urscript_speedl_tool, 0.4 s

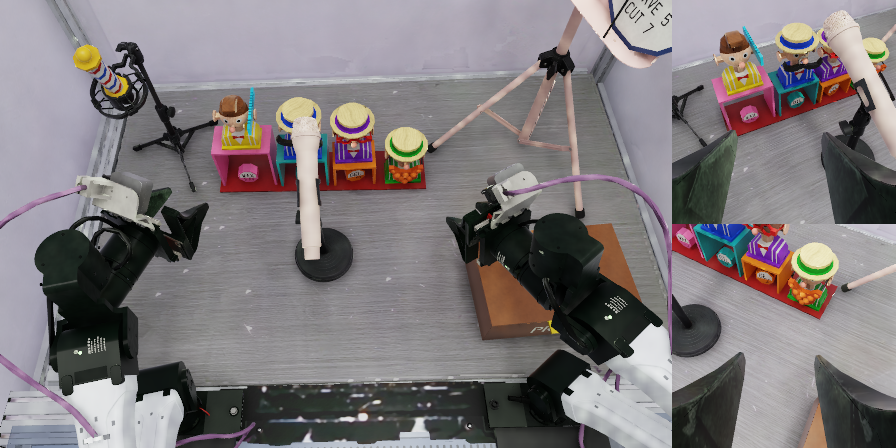R 169 698 403, -46 22 86, 87 -4 48, 49. L -242 633 397, 39 5 92, 92 1 -39, 59. Camera 957, -3 87 49, 100 4 0

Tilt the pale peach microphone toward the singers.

speedl(in_tool([0.040, -0.003, -0.004, 0.01, 0.11, 0.03]), a=5) # right
rq_move(108) # right
speedl(in_tool([0.000, 0.000, 0.000, 0.00, 0.00, 0.00]), a=5) # left
rq_move(80) # left
